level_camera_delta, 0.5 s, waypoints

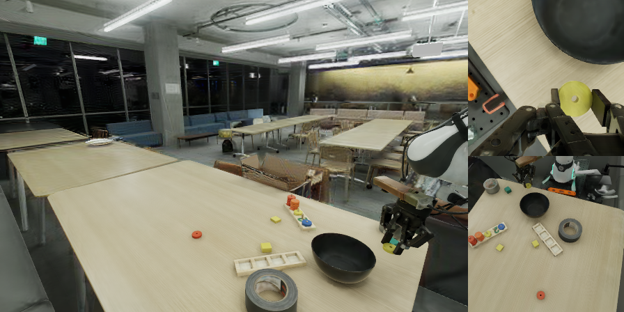R 438 416 549, -32 95 -3, -16 -3 99, 36. Camera 508, 0 26 96, 100 1 0

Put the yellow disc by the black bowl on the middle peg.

R428481637498426497485
